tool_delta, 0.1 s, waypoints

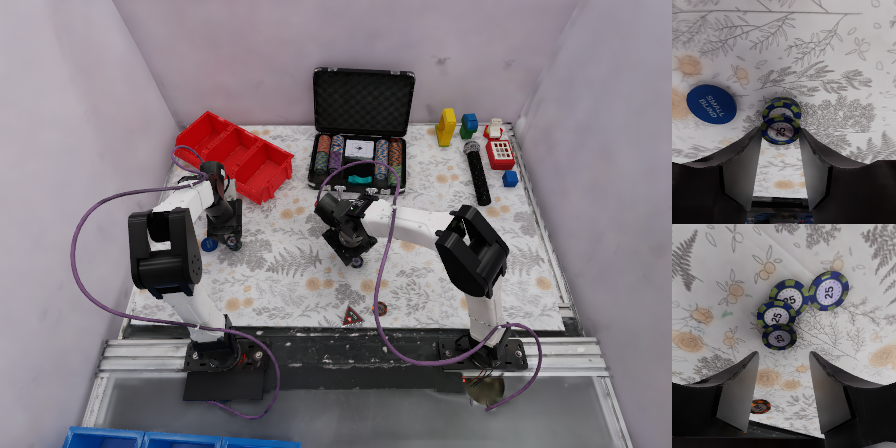R 35 892 438, -7 96 27, 78 -11 61, 49. L -310 896 493, -2 98 18, 100 0 9, 38. Camera 935, -2 86 51, 100 2 0

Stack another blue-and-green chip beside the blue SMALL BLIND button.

R499500499501500500501 L500501509501500501489
